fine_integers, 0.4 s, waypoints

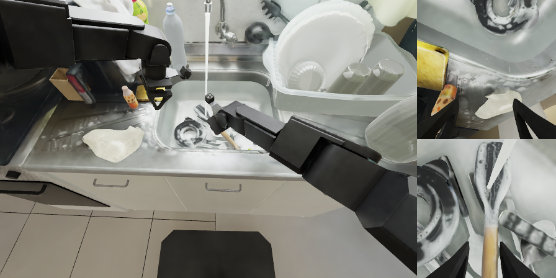R 640 9 37, 34 26 -90, 61 -79 0, 37. L 615 205 219, -13 26 -96, -90 -44 0, 67. Base. Camera 220 25 649, 50 2 -86, 2 -100 -1
63957,945,3720,-27777,-9425,-6249,3720,61458,20536,21867,-25153,15745,3740,6725,0,0,0

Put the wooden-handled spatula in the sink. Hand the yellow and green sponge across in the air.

63374,1831,6030,-27797,-9437,-5937,3756,61583,20493,21803,-24784,15984,3817,6790,0,0,-1
